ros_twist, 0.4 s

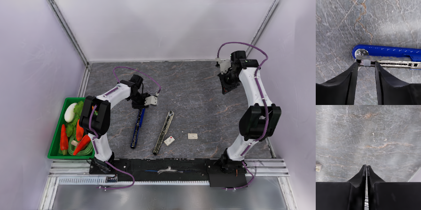R 361 -312 179, 31 12 -94, 35 -94 0, 0. L 346 143 50, 6 -38 -92, -98 13 -12, 26. Camera -162 16 963, 49 3 -87, 0 -100 -3

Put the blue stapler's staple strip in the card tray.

right_twist: {linear: {x: 0.000, y: 0.000, z: 0.000}, angular: {x: 0.00, y: 0.00, z: 0.00}}
right_gripper: {position: 0.000}
left_twist: {linear: {x: 0.000, y: 0.000, z: 0.001}, angular: {x: 0.01, y: 0.00, z: 0.00}}
left_gripper: {position: 0.014}
